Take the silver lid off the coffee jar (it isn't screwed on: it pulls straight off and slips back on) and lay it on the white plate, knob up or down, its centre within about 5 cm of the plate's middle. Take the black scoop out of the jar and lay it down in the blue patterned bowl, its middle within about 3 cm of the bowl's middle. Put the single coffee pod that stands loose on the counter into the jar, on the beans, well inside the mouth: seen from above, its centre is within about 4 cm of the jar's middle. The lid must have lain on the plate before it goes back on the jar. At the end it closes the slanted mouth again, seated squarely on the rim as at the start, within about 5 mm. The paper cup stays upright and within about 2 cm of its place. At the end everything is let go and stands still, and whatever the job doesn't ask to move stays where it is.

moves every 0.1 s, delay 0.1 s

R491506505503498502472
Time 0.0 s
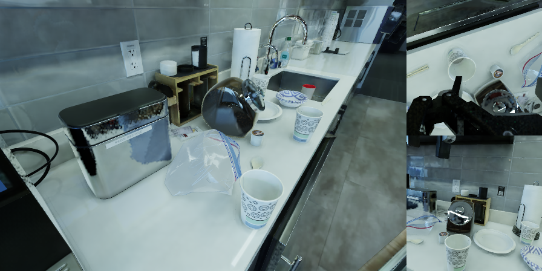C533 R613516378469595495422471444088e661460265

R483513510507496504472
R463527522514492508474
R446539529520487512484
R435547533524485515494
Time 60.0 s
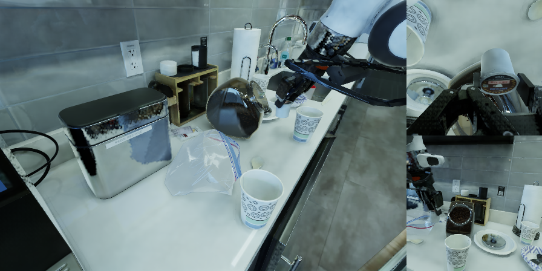C533 R563560384479593531415499447049e656453292

R503502503498497499490e494499499
R505502505498496499490e493498499
R506502507497495499490e491498498
R507502508497495499490e490498497
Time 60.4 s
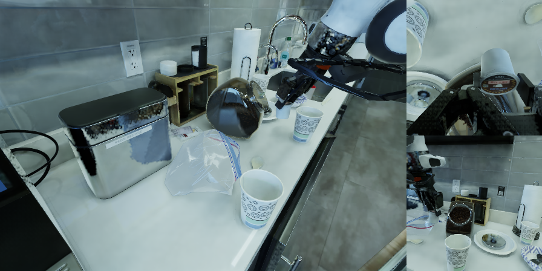C533 R563561383477594527418496443049e655453292

R507501508497494500490e488498497
R507501508497493500490e487497496
R506501508497493500490e486497496
R506501509497492501490e485497497
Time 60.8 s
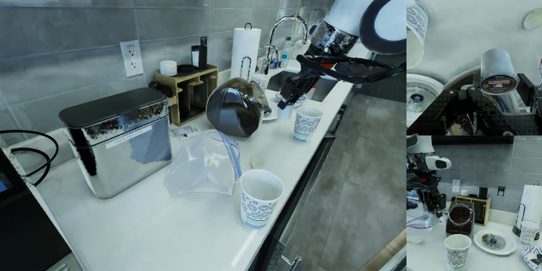C533 R565561384473594521422491438049e654453291

R505501509498491502490e485497497
R505501509498491503490e484497498
R504501510498491504490e484497498
R503501510499490505490e484497499
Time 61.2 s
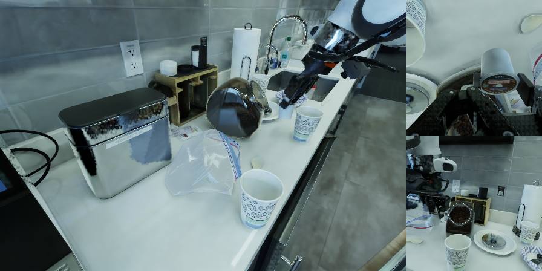C533 R566562385467593514429485432049e651452290

R503500511500490506490e483498499
R502500512501490507490e483498500
R502499513502490508490e483498500
R501498514503491508490e483498501
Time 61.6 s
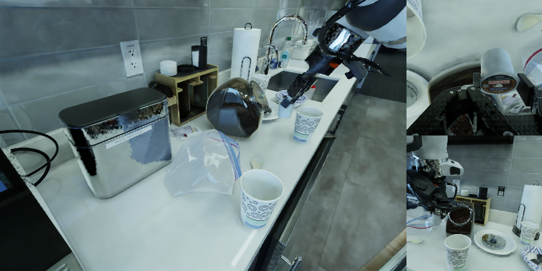C533 R566561386457590510438478424049e649452290

R500497515505491509490e484498502
R500497516506492509490e484498502
R499496517507492510490e484498503
R500496519508493510490e484498504
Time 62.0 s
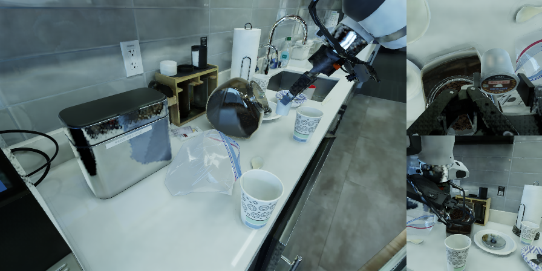C533 R565560389447584510447476419049e646451290

R500495520510494510490e484499504
R501495521511495509490e485499505
R501495522512495508490e486499505
R501495522512496508490e486499506
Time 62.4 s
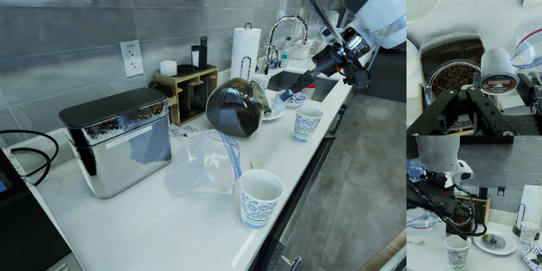C533 R564558393435574515456479413049e643451290

R502495523512497507490e487499506
R503495523512498507490e487499507
R504496523512499506490e488499507
R505496522512500505490e489499506
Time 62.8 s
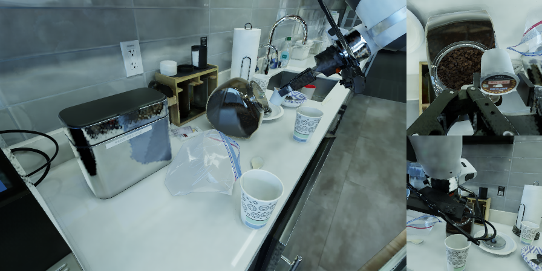C533 R564555398428565522460486409049e641451291

R505497521511501504490e490500506
R505497520510501503490e490500506
R505498518509501502490e491500506
R506499517508501501490e492500506
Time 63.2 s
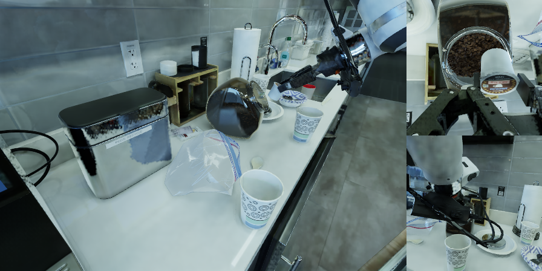C533 R564553403424558529460494408049e639451291

R506500515507501501490e492500506
R506501513505501500490e493500505
R505503510504501499490e494500505
R505504508e494500505
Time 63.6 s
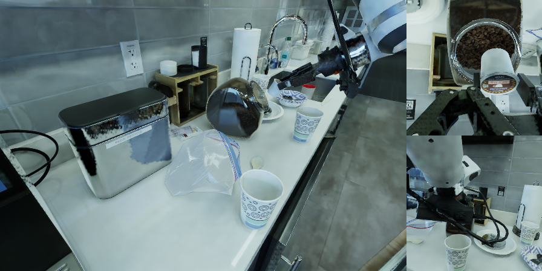C533 R565552405423555532460499408049e639451292

R504504507
R504505506
R505505506
R504504505
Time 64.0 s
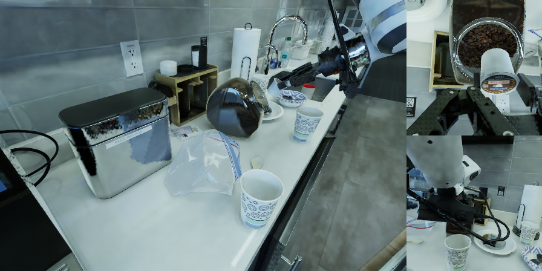C533 R565552406423555533460500408049e638451292

R503503504
R502502503
hold
hold
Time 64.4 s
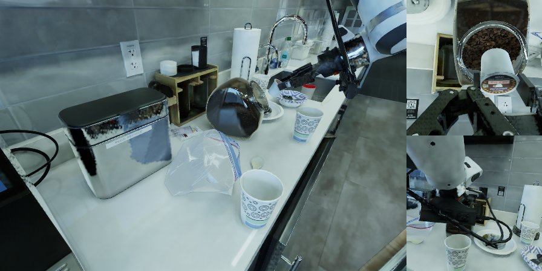C533 R566553407424556534460500408049e637451293

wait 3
R496502501
R492504503
R483509507
R476515511
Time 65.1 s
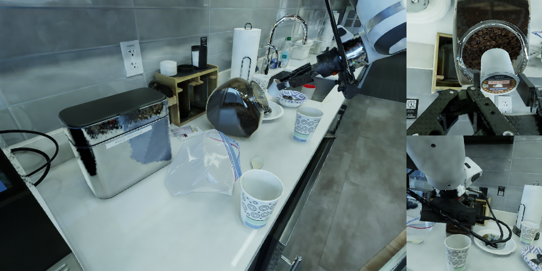C533 R564553407424555534460500409049e636451295

R472518513
R471520514
R473519514
R476517513
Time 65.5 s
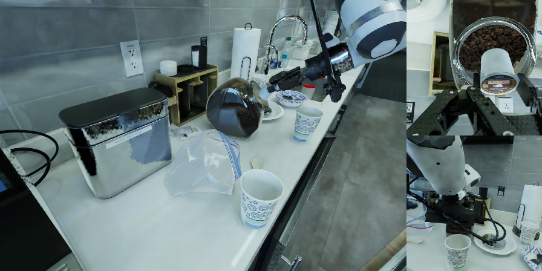C533 R557558410423555533460500408049e633452302

R478515512
R480514512
R480513511
R480513511
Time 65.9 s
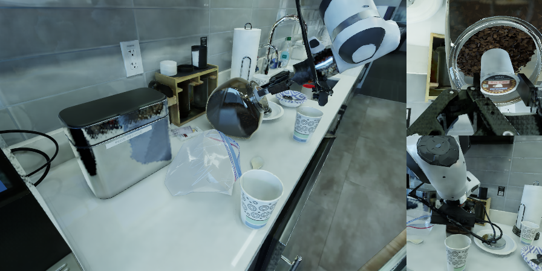C533 R551561413423555533460499408049e629453309

R482511510
R483510509
R487508507
R491506506
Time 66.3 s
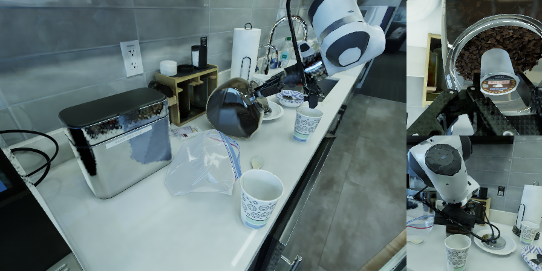C533 R546564415423555533460499408049e626454313

R494504504
R497502502
R498500501
hold
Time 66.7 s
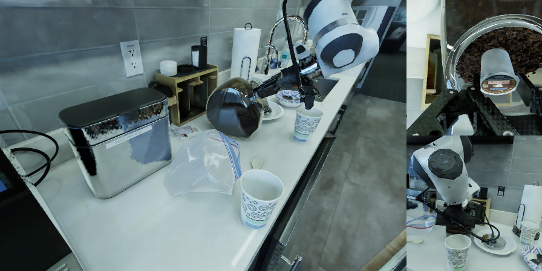C533 R545565416423555533460499408049e625455315

hold
hold
hold
hold
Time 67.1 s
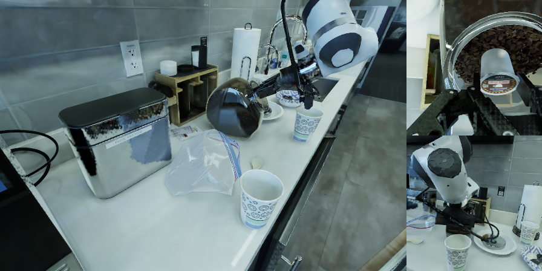C533 R544565416424556533460500408049e625455315

R502500501
R502500501
hold
hold
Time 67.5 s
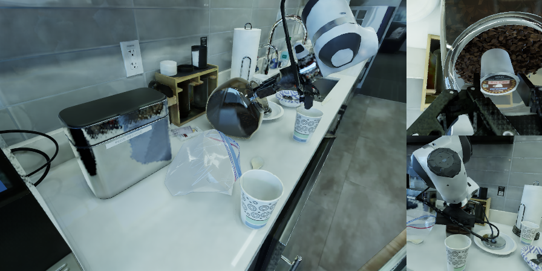C533 R545565416424556534459500409049e625455315

hold
hold
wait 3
R500500500500500501514
R500500500500500501509
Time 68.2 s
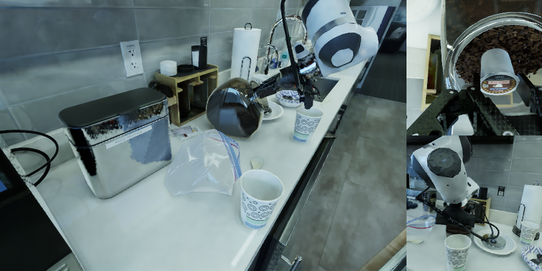C533 R545565416424556534459500409049e625455315

R500500500500500501509
hold
R501498498
R503497497
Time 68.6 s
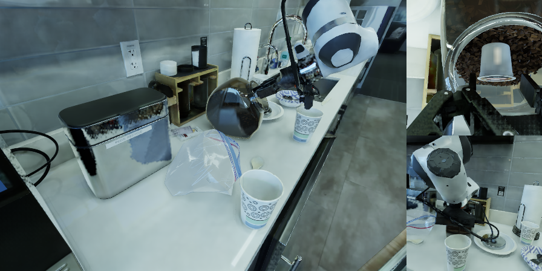C533 R545565417424556534459500409057e625455315

R506494494
R510490492
R519483487
R526476483
R533471481499499499500
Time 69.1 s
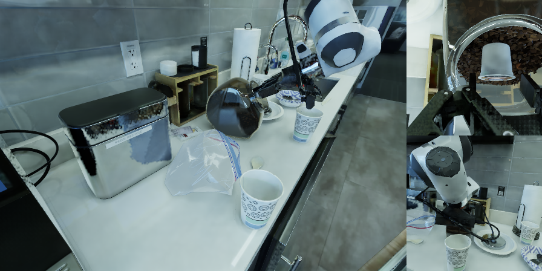C533 R547564416424555535459501409057e627454312

R537468480
R542472488495500495500
R544479495493501492500
R544489508490502487500
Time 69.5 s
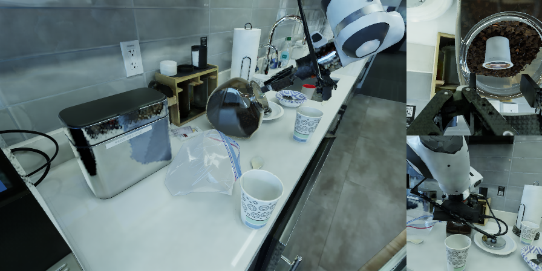C533 R558556415427559534459502409057e631452305

R542498519488503483500
R537507528487504480500
R530512537487504479500
R520520544487505478500
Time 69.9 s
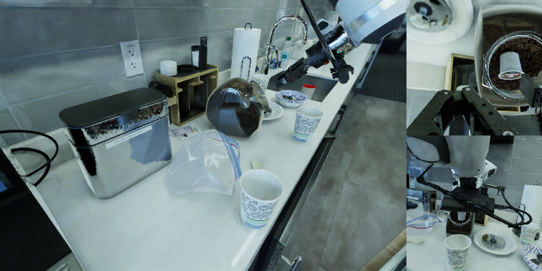C533 R570556421440575528458501409057e633452305

R513528549486505477500
R502537553485505475500
R494544558484505474500
R488549564484506473500
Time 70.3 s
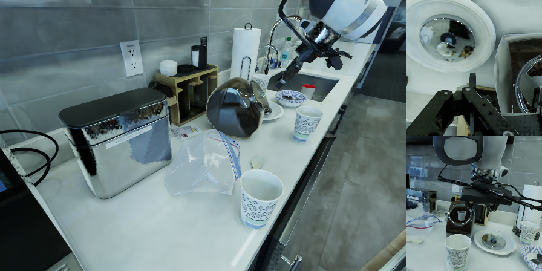C533 R574563433462591519457500410057e628456319

R483552568484507472500
R483549566486507474500
R484545563488507476500
R489534552491506481500
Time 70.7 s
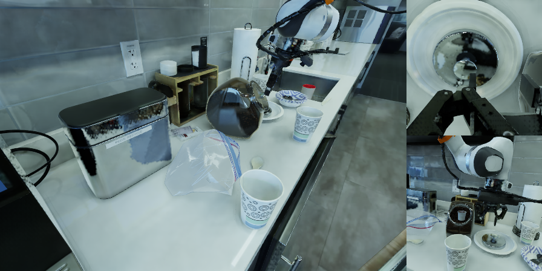C533 R569578447487599505454498411057e619468339

R493523542494505485500
R498510529497504490500
R501501520499504493500
R503496512500504495500
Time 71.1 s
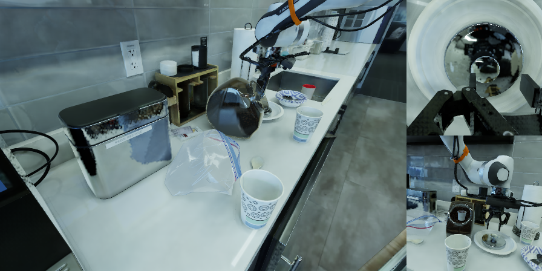C533 R566585456496600500453498412057e612479350

R504494508500504496500
R505494505500504496500
R505495505500504496500
R503497504500503497500
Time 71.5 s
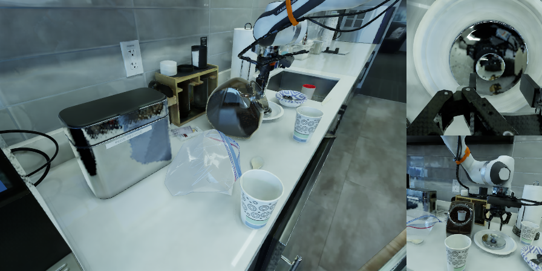C533 R567584457499600499452499412057e611481351

R502499503
hold
hold
hold
